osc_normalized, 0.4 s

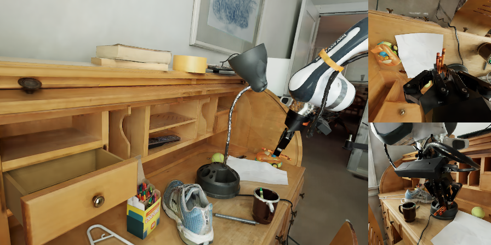R 463 -390 152, 27 -2 -96, -8 100 -4, 19. Camera 358 469 436, 51 -82 -25, -83 -55 9

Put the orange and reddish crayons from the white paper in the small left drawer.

[0.025, 0.585, 0.301, -0.033, 0.067, -0.087, 1.00]
